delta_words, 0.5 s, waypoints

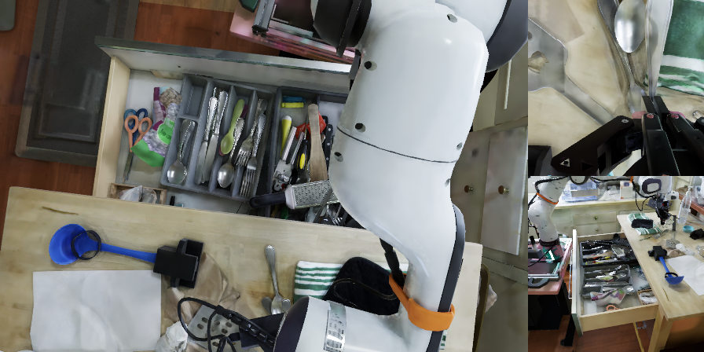R 57 670 -321, 4 98 -18, 98 0 20, 6. Camera 751, -1 100 3, 100 1 0

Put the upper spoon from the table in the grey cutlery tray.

R up 6 away 9 tipaway 0 close 6
